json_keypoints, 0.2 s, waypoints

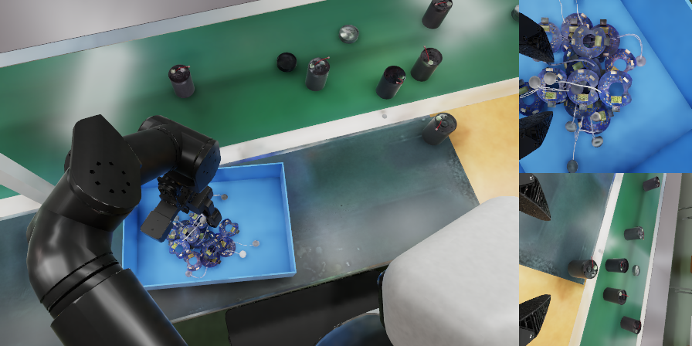R 268 -451 218, 75 30 -59, 36 -93 -2, 92. L 389 256 28, -14 4 -99, 67 74 -6, 64. Camera 139 166 966, 33 -8 -94, -25 -97 0
{"right": {"points": [177.8, -486.5, 289.5, 247.4, -398.3, 219.2, 287.8, -503.2, 217.5]}, "left": {"points": [405.1, 250.3, 146.4, 416.9, 286.7, 25.0, 360.1, 224.5, 30.2]}}

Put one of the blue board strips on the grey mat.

{"left": {"points": [405.3, 251.1, 145.3, 416.2, 286.4, 24.0, 361.5, 226.3, 29.0]}}
